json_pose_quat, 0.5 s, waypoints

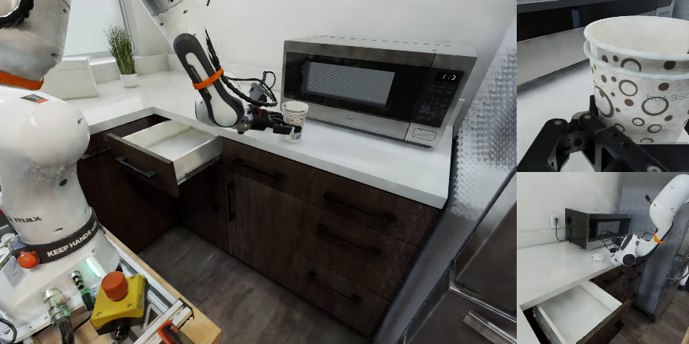R 704 -96 57, 75 -63 -21, -65 -76 -2, 72. Camera -44 -509 405, 66 51 -55, 62 -78 2
{"arm": {"position": [0.704, -0.096, 0.057], "rotation": [0.212, 0.728, -0.274, 0.592], "gripper": 0.072}}

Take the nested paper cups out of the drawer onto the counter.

{"arm": {"position": [0.701, -0.093, 0.054], "rotation": [0.207, 0.732, -0.274, 0.589]}}
